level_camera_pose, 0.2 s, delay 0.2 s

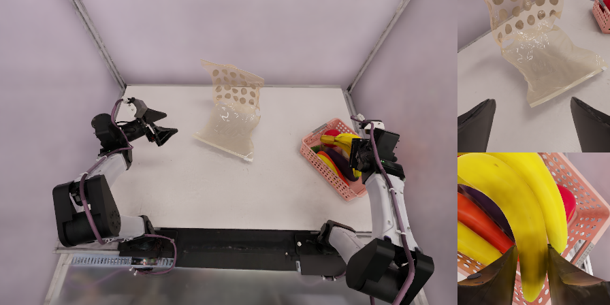R 454 698 370, 37 68 63, 93 -27 -26, 28. L -215 622 487, 81 1 58, 58 -1 -81, 80. Camera 838, 0 87 50, 100 1 0
R614674343537568563593473474028 L446656372581501558558499419080

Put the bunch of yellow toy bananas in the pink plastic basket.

R613684343535567565594475476000
